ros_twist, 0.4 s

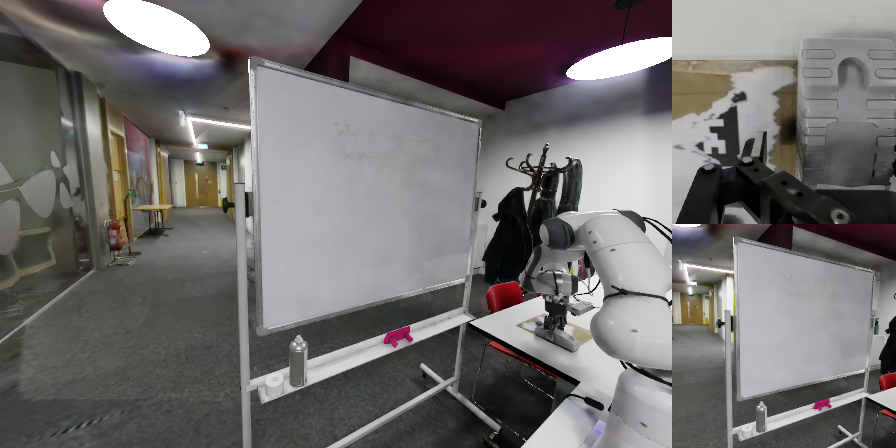R 309 -546 21, -13 0 -99, 7 100 -1, 88. Camera -37 808 639, 86 -50 -14, -50 -87 4

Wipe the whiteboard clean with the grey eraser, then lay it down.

twist: {linear: {x: 0.000, y: 0.000, z: 0.000}, angular: {x: 0.00, y: 0.00, z: 0.00}}
gripper: {position: 0.088}
